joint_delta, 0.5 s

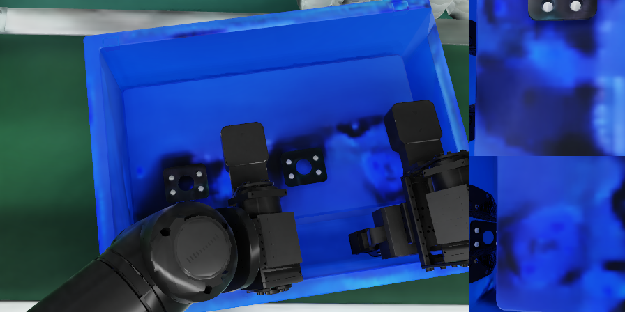R joints -68 -23 73 -44 -110 73 -39, 490 -205 29, -3 1 -100, 15 -99 -1, 36. L joints -69 0 -96 -42 150 31 63, 477 -24 12, 3 2 -100, 15 -99 -1, 53. Camera 438 5 712, 25 -1 -97, 1 -100 2

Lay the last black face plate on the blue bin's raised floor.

R495496515494494496501499 L504501513498497503503492
